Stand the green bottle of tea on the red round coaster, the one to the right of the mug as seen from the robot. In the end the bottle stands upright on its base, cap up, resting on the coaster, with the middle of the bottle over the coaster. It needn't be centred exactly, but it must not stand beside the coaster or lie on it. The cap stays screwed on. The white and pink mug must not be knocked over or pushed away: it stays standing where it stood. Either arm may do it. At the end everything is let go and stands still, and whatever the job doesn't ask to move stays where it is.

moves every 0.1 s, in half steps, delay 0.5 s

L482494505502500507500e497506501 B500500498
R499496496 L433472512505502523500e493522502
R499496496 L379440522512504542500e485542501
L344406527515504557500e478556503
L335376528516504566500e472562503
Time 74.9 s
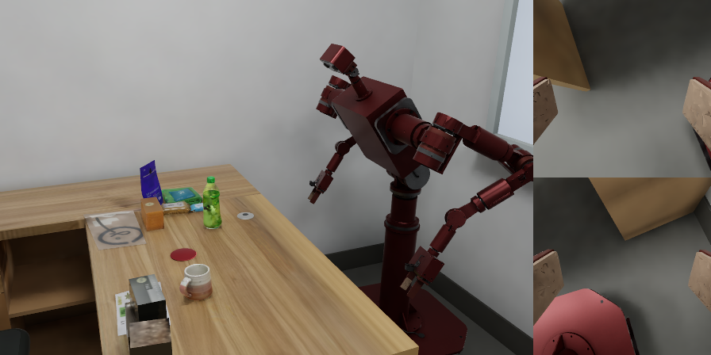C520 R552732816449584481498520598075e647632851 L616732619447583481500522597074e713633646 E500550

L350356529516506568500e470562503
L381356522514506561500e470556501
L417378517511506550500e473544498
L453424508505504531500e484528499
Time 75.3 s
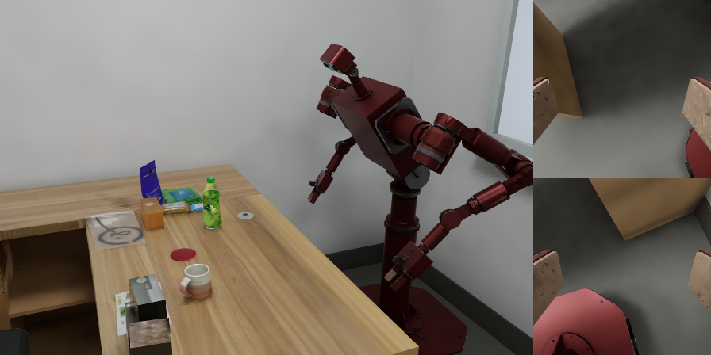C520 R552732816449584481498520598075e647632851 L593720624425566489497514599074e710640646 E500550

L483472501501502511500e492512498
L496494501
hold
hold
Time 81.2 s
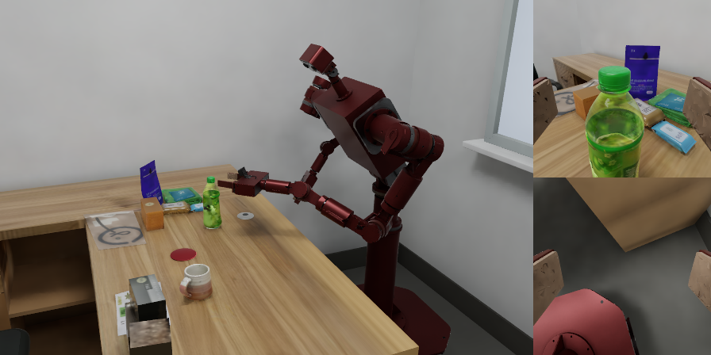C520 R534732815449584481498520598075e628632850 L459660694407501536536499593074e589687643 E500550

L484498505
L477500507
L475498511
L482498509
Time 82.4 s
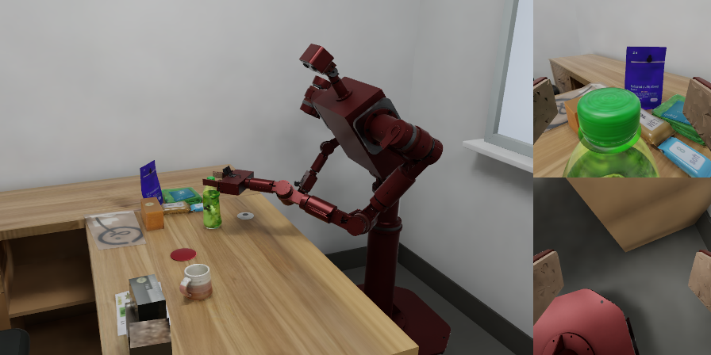C520 R534732815449584481498520598075e628632850 L446660699407500536536499593074e576682644 E500550

L500500500500500500471
L500500500500500500471
L500492500
L500486500
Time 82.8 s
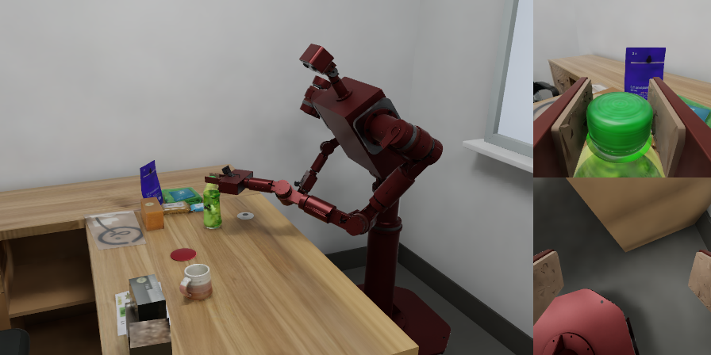C520 R534732815449584481498520598075e628632850 L445660699407500536536499593029e575682644 E500550

L500460500
L500436500
L499458502e470484469
L499488502e487492483
hold
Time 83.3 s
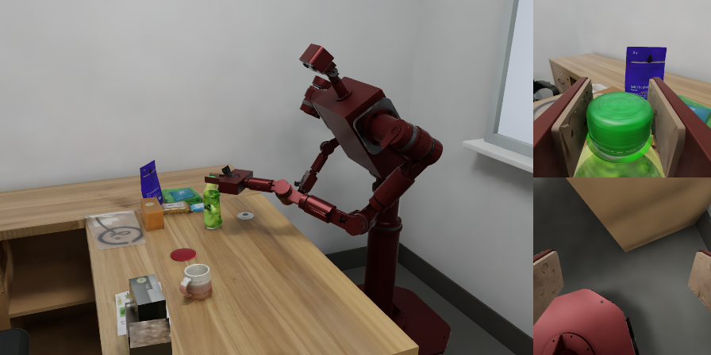C520 R534732815449584481498520598075e628632850 L445659699407501536536499593029e574681643 E500550

hold
hold
hold
hold
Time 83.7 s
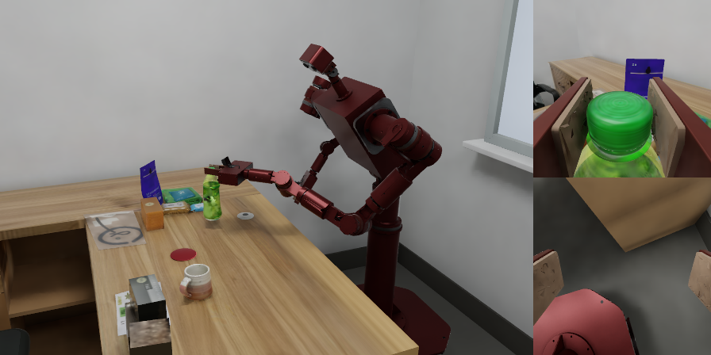C520 R534732815449584481498520598075e628632850 L445651699407501536536499593029e570679638 E500550

hold
L465508432500488500490e495498484
L402522277500460500490e482490446
L381528167498444499490e476482419
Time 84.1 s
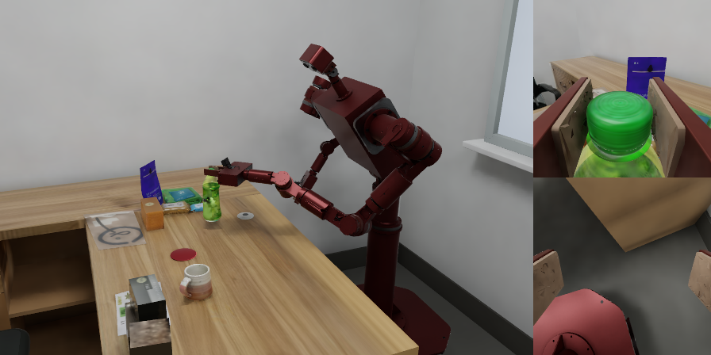C520 R534732815449584481498520598075e629632850 L445652698407501536536500593029e569678634 E500550

L438512300496468501490e486488451
L473502386499482502490e492492472
L484502434502490501490e495496484
L494500479
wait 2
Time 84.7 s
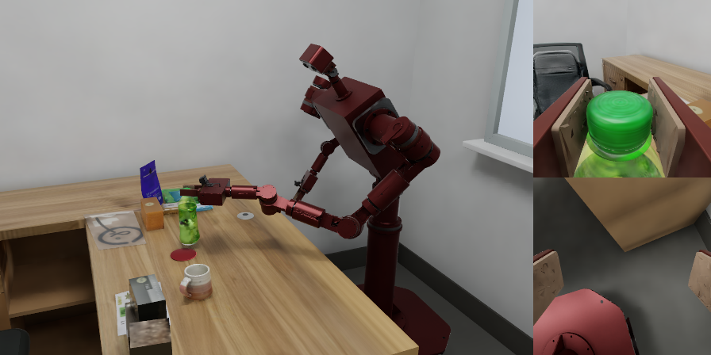C520 R534732816449584481498520598075e629632850 L428656653401501510510500600029e566677627 E500550

hold
hold
L500510500
L500522500
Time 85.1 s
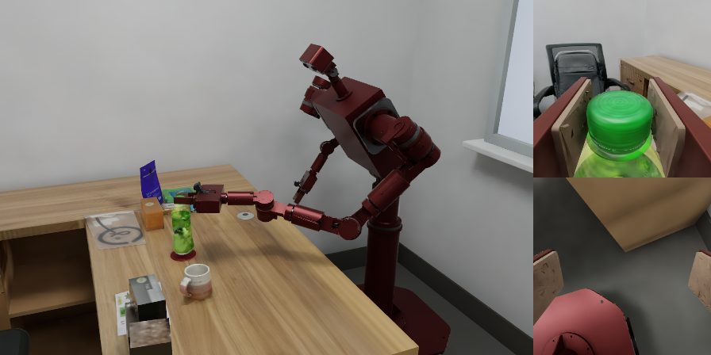C520 R534732815449584481498520598075e628632850 L425656641400501503503499600029e566676624 E500550

L500522500
L501516503
L499512502
L500512500e502500494
L500508500500500500526e501500490
L500504500500500500526
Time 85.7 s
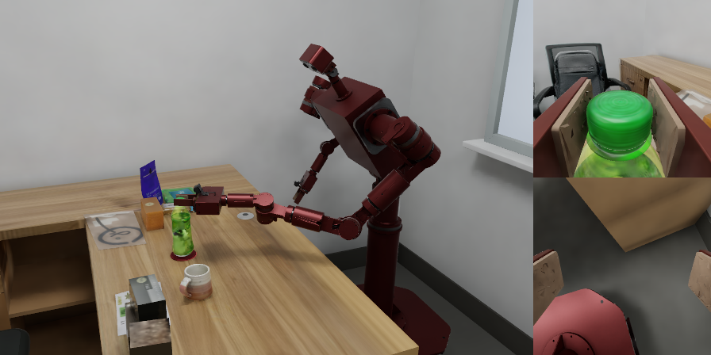C520 R534732815449584481498520598075e628632850 L425659641400501504504500600029e566676625 E500550

L500502500500500500514
hold
hold
hold
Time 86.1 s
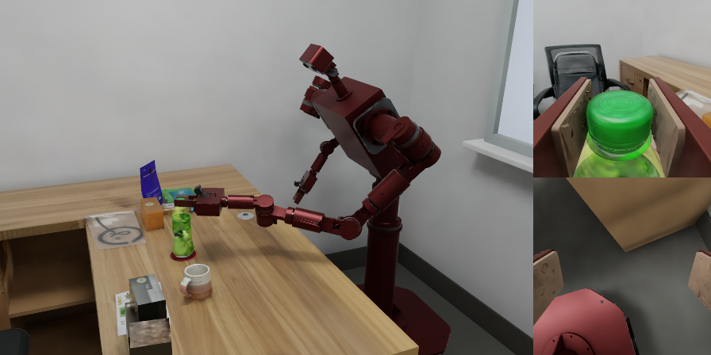C520 R534732815449584481498520598075e628632850 L425660642400500504504499600041e567677626 E500550

L504488499501500498518
L511472499501500498518
L526444498
L541422497
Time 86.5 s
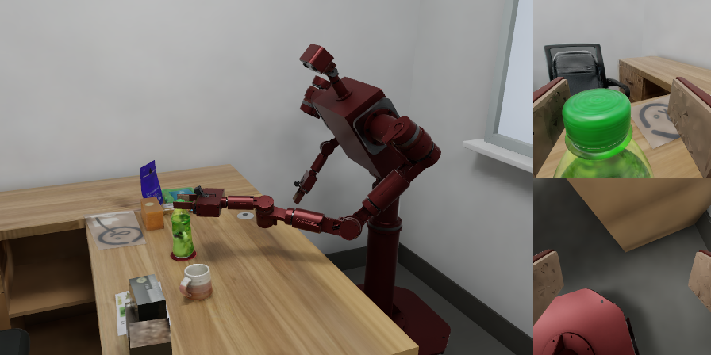C520 R534732815449584481498520598075e628632850 L425660642400500504504500600055e567677625 E500550

L550418495
L554420497
L541442497
L526464498
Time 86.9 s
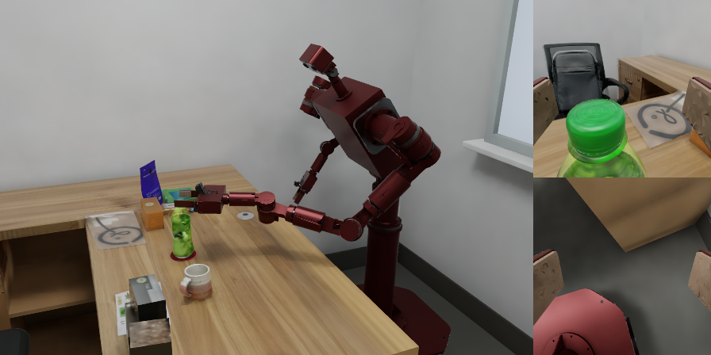C520 R534732815449584481498520598075e628632850 L428653643400501504504499600073e566675619 E500550

L511482499
L503496499
hold
hold
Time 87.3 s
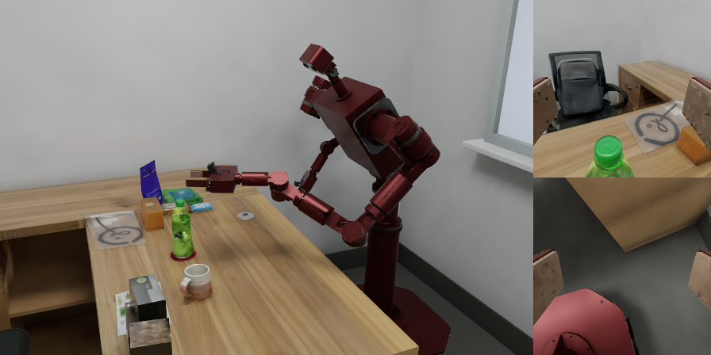C520 R534732815449584481498520598075e628632850 L439637642400500505505499600073e566672609 E500550

hold
hold
hold
hold
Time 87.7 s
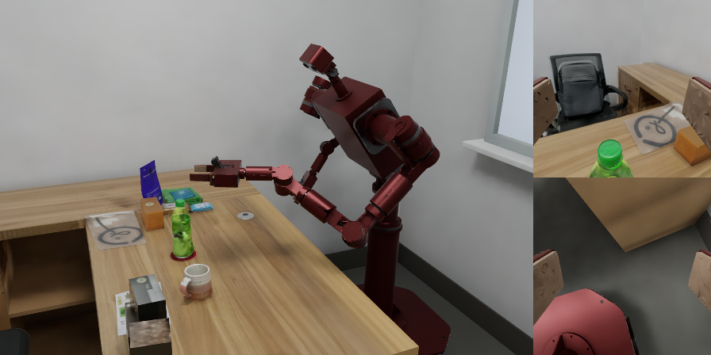C520 R534732815449584481498520598075e628632850 L440635642400501504504499600073e566671607 E500550

hold
hold
hold
hold
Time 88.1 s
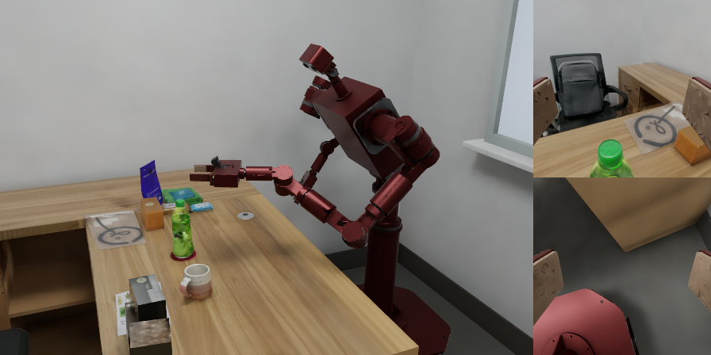C520 R534732815449584481498520598075e628632850 L440635642400501504504499600073e566671607 E500550

hold
hold
hold
hold
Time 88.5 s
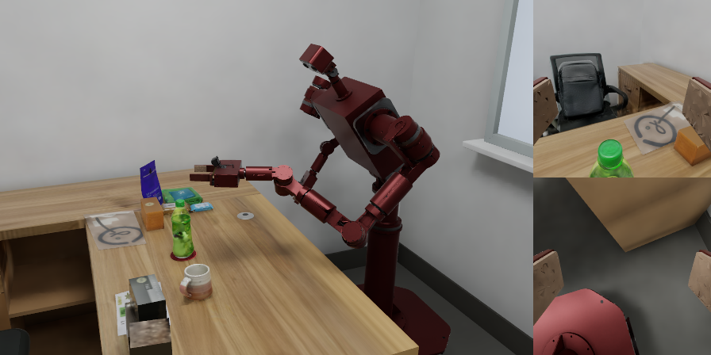C520 R534732815449584481498520598075e628632850 L440635642400501504504499600073e566671607 E500550

done
